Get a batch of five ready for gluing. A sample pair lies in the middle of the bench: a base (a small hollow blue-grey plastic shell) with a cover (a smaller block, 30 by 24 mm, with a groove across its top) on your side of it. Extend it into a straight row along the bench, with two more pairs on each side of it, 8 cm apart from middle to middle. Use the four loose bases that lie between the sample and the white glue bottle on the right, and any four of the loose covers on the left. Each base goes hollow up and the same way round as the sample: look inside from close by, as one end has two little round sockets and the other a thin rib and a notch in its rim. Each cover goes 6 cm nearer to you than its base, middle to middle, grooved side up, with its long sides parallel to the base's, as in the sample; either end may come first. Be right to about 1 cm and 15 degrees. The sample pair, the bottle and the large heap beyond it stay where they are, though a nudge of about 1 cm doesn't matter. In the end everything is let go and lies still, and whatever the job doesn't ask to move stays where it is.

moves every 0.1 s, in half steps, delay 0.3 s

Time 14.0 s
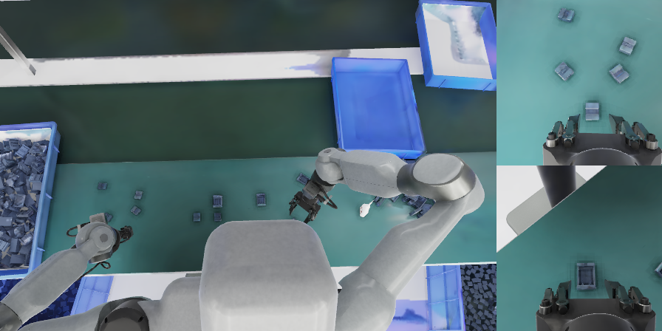C566 R544818338478594474423500564054e607678318 L393818328490594533595500530046e358704239

R496520496 L496520502
R498512500 L496512498
R500506502500498498460 L500506498500498498460
R502502502500498498460 L502504498500498498460
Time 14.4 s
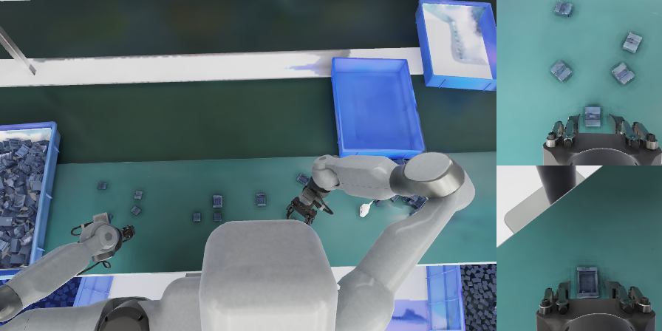C566 R542824336478594474423500564054e606681320 L392825330489594533596500530046e357701247

R502500502500500500460 L500502496500500500467
R502500502500500500472 L500502496498500500478
R502502504500500500472 L502502496498500500478
R502500502500500500472 L502502498500500500478
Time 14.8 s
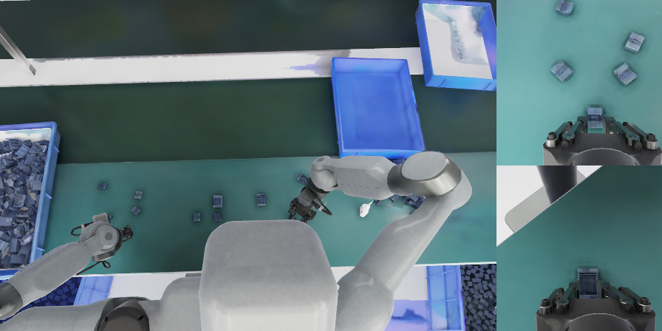C566 R542825336479594473422500563028e605682321 L391825331489594533595500530023e357701249

hold
hold
hold
hold
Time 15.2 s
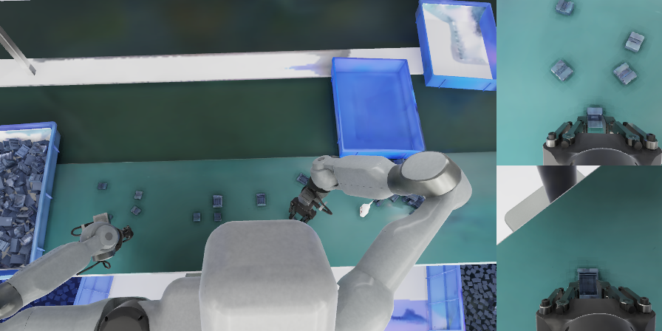C566 R542825337479594474423500563028e605682321 L392825330489594533595500530023e357701248

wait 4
R500488500 L500488496
R500476500 L500476496
R492464504500508500490 L512462507500502500490
R486460507500518500490 L521456513
R471468514500538500490 L543466519502508498490
R457478522502554500490 L557478521502512498490
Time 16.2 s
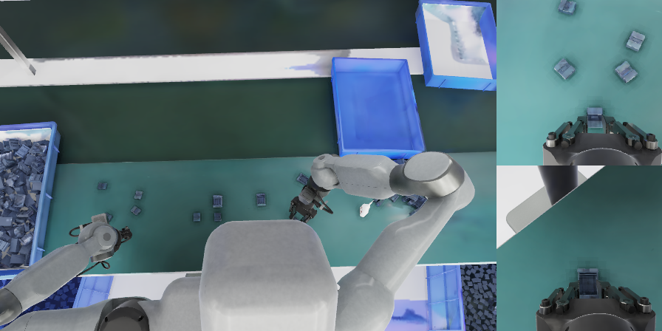C566 R542821337479594474424501565028e606680319 L392822329489594532595501530023e357702245

R445488523502568502490 L573486524500514500490
R439492522500576504490 L581494525500514500490
R437498518498578502490e512522495 L585498521500516500490
R437500518498578502490e504526504 L583502519498516500490
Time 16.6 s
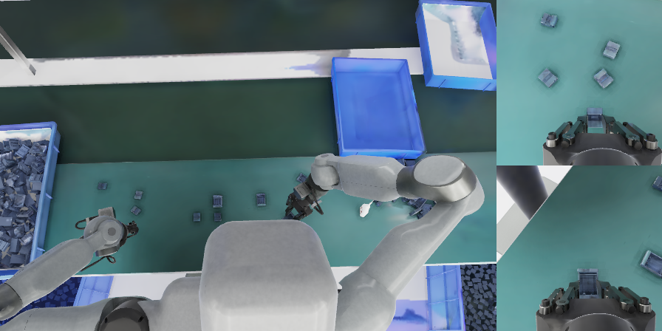C566 R534816342471595485454500589028e609679316 L402816334492594533597500524023e358699253

R435500516500576502490 L583502523498516500490
R435502514500578502490 L581502525500516500490
R433502512498578504490e472538534 L573508522500514500490
R433502510496576502490e445526551 L563514520500512500490
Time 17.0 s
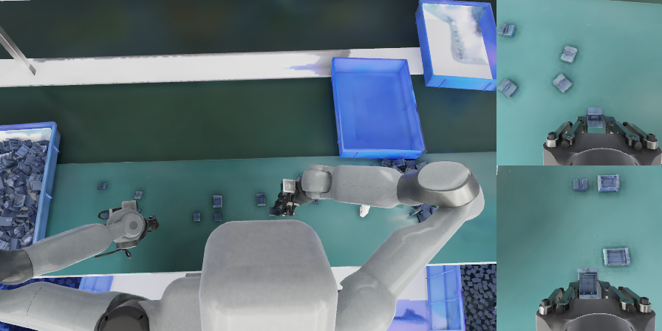C566 R523816349468594505513499599028e610684317 L420816339496594534599500513023e361694274

R435502516498574498490 L541522514500508502490
R427502514500574500490 L526528508
R427506510498574502490 L510530503
R425508512498574502490e392548560 L502528502
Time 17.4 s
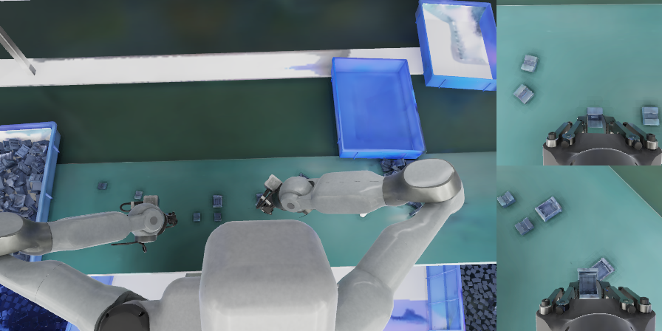C566 R511815355476594524568499573028e603693324 L433819343499594535600500504023e367694290

R433514514498566500490e391546552 L500520502
R437518512498556500490 L500514500
R453526507498540500490 L502506500
R466534500498522500490
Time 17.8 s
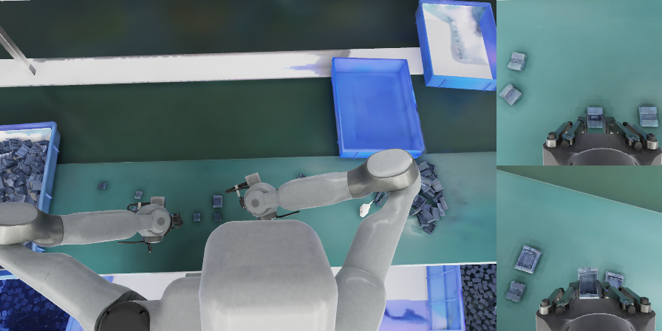C566 R500816359492594533597500525028e587702334 L434824343498594534600500504023e370696296

R484534497498510500490
R494532496
R498524498
R500518496e500522496
